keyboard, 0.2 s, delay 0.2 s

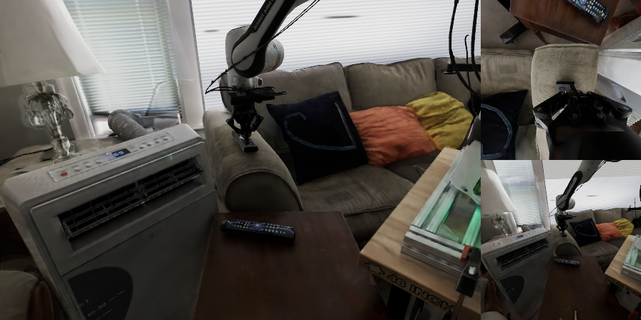R 1 347 856, 3 100 -6, -97 1 -25, 0. Camera 524, -2 44 90, 100 6 0

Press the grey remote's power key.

-
